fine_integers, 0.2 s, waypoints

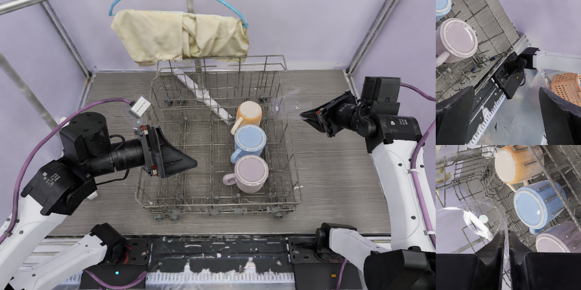R 307 -241 280, 71 32 -63, -49 -41 -77, 6. L 150 72 342, 38 -89 -26, -51 -43 74, 69. Camera -111 -6 856, 50 1 -87, -1 -100 -1
30718,-24147,28039,-20752,10980,-6830,606,14964,7175,34167,18801,-2813,7630,6913

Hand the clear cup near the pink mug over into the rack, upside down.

32590,-15129,31420,-17580,9026,-4901,0,20239,5566,35862,16699,384,4982,7736
